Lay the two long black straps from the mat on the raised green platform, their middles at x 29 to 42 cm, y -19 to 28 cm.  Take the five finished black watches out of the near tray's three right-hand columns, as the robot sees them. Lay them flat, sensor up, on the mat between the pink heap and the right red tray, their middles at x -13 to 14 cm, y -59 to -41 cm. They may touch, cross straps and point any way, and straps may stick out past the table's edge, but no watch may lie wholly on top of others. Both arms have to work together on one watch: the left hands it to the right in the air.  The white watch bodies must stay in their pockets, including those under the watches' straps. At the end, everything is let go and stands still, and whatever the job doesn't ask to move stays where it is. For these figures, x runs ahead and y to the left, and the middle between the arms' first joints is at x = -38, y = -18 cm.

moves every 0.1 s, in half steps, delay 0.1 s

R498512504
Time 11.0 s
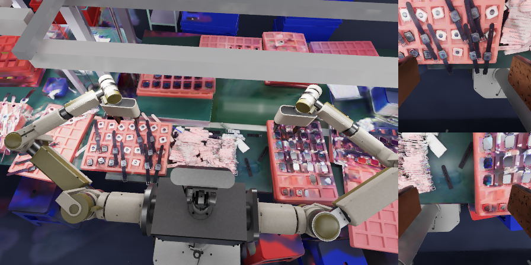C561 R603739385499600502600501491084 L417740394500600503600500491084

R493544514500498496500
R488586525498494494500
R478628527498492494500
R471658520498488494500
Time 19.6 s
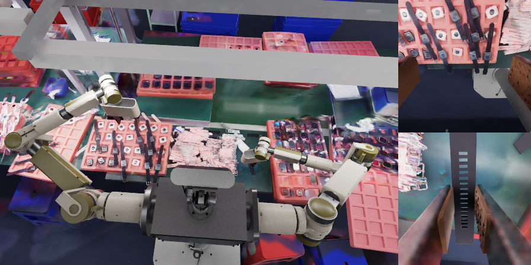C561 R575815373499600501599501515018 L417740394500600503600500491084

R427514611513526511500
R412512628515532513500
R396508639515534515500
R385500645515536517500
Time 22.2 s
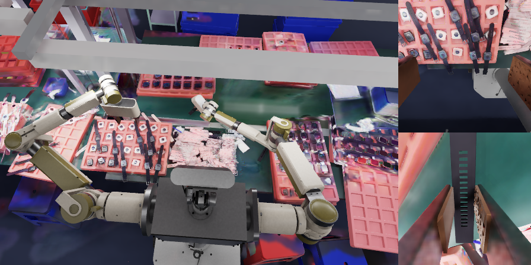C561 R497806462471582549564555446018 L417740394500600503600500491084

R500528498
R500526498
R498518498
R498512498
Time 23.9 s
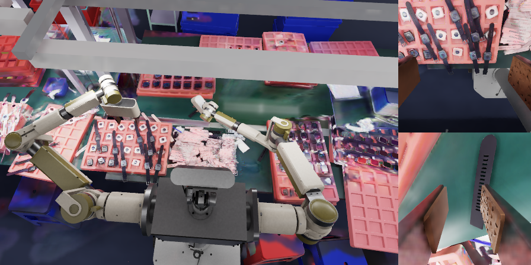C561 R497804461470582549564555447030 L417740394500600503600500491084

R500472500
R500482500
R500494502
hold
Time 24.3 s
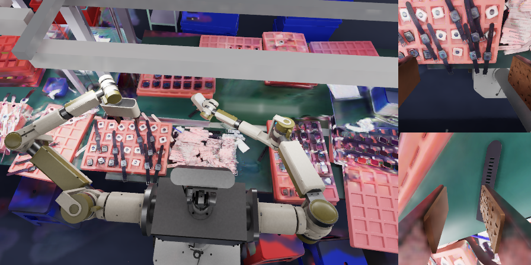C561 R497800461470582549564556447030 L417740394500600503600500491084

hold
R514506499498500498500
R546518493496500494500
R591534484491500491500
R634548472487498487500
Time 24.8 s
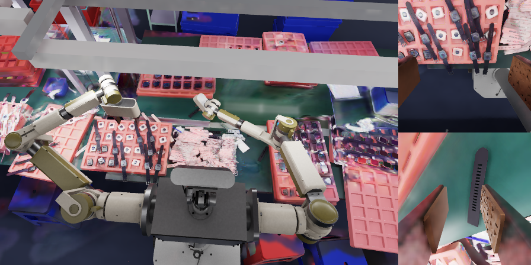C561 R506804459473585546566551445030 L417740394500600503600500491084

R668558456483498483500
R692560436479496481500
R705556415475494480500
R708548397475494480500
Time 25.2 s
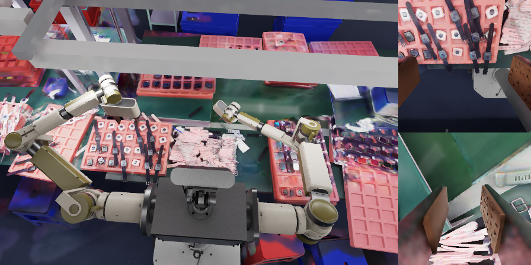C561 R544816445484594531574532441030 L417740394500600503600500491084

R705540377475494482500
R694528364473494484500
R672516361475494486500
R642506373477494489500
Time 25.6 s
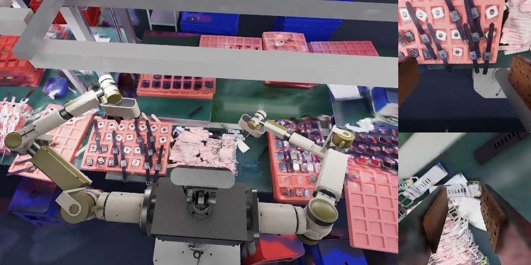C561 R579822421494599514580513442030 L417740394500600503600500491084

R617500383479494491500
R585498411486496493500
R549498449492498497500
R517498479
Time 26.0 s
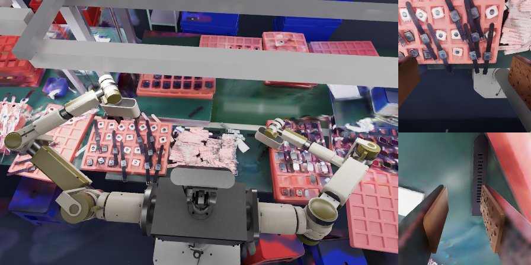C561 R603822398500600500583500444030 L417740394500600503600500491084

R504500496
hold
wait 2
R502512500
R504524498
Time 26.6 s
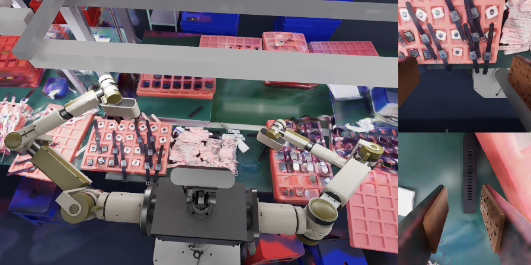C561 R603822397500600500583500444030 L417740394500600503600500491084

R506528496
R506528496
R506528496
R504528496
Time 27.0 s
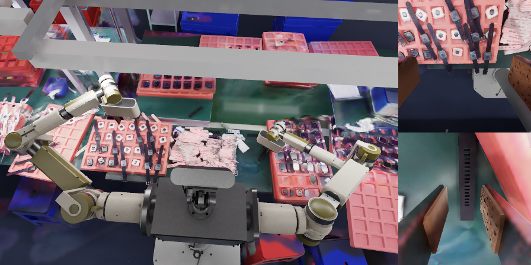C561 R604828396500600500583500444030 L417740394500600503600500491084

R504528496502500498500
R504528496
R502528498
R500528500
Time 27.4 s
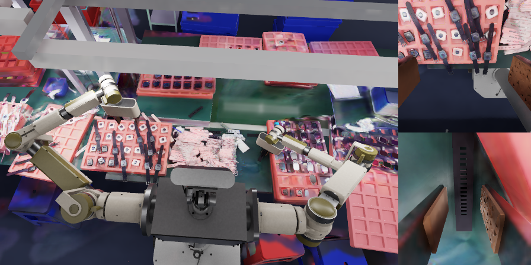C561 R605834396501600501583500444030 L417740394500600503600500491084

R498520498
R500510498
R500506500500500500495
R500502500500500500495
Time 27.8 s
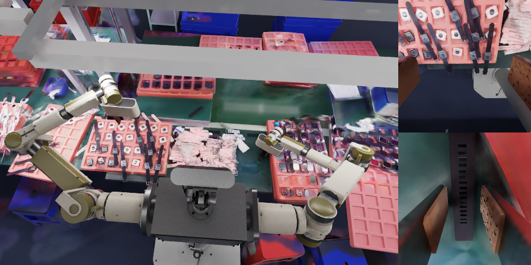C561 R605837396501600501583500444028 L417740394500600503600500491084

R500500500500500500490
R500500500500500500490
R500500500500500500490
R500500500500500500490
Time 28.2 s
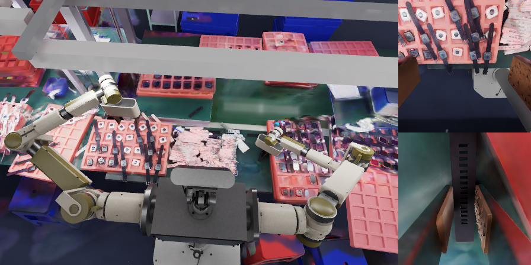C561 R604837396501600501583500444019 L417740394500600503600500491084

R500500500500500500491
R500500500500500500495
R500500500500500500495
R496488500500500500495
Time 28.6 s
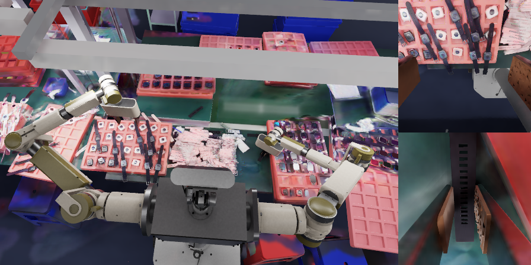C561 R604837396501600501583500444018 L417740394500600503600500491084

R492478500500500500505
R492474502
R492474502
R494472502
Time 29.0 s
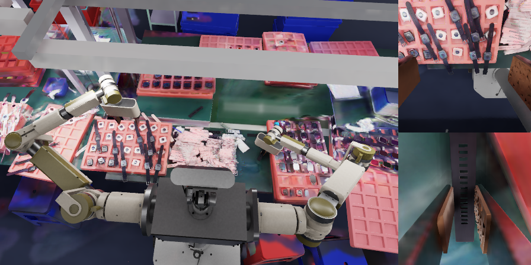C561 R602833396501600501583500445018 L417740394500600503600500491084

R496472500
R500472500
R500472502
R500472502
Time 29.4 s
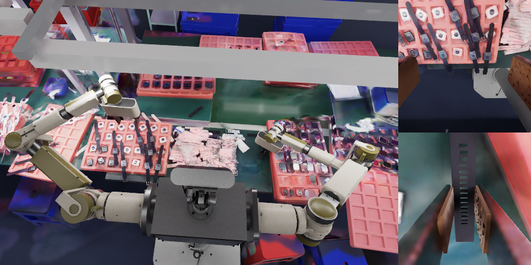C561 R602827396501600501583500445018 L417740394500600503600500491084

R500472502
R500472502
R500472502
R500472500
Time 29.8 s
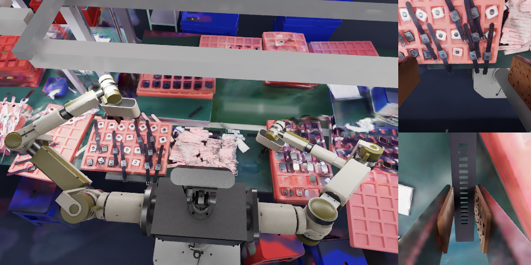C561 R602821396501600501583500445018 L417740394500600503600500491084

R500470500
R500472502
R502472502
R500484500
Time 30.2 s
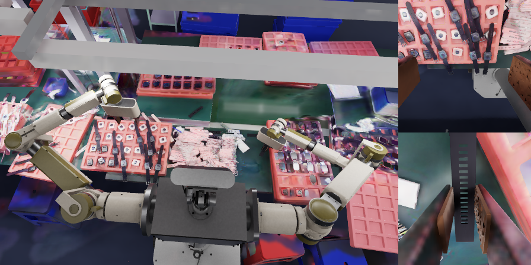C561 R602815396501600501583500445018 L417740394500600503600500491084

R500496502
hold
hold
R493500508
R472504538504502502500
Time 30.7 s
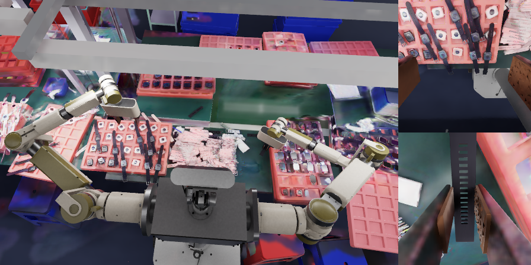C561 R602814397501600501583500445018 L417740394500600503600500491084

R442508574510504505500
R412508602514506507500
R383506623519508509500
R356500633521508511500
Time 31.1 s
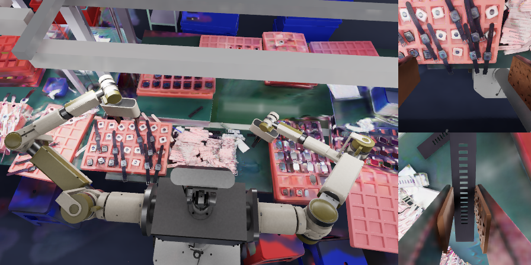C561 R585816417496599511580510441018 L417740394500600503600500491084

R336494632521508513500
R319484625521506515500
R309476612521506515500
R309470594521506513500
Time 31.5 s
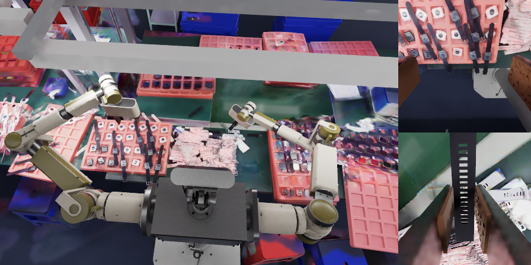C561 R554814442488596525575525439018 L417740394500600503600500491084

R318466573519506513500
R335464554517504513500
R362466537515502511500
R397472520510502507500
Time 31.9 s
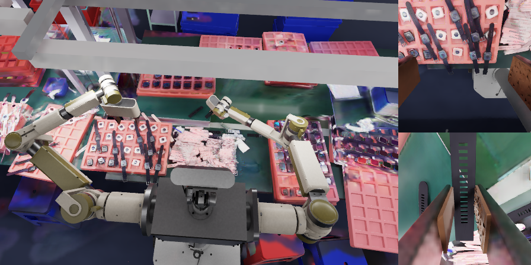C561 R516806458480589540568542440018 L417740394500600503600500491084

R440484510504502504500
R476494503
R494498500
hold
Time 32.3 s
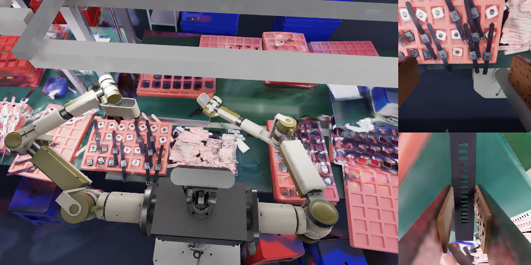C561 R508804459479588542567544441018 L417740394500600503600500491084

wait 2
L503510514500498498500
L507540550498490494500
L506582594497480490500
L497628620496472492500
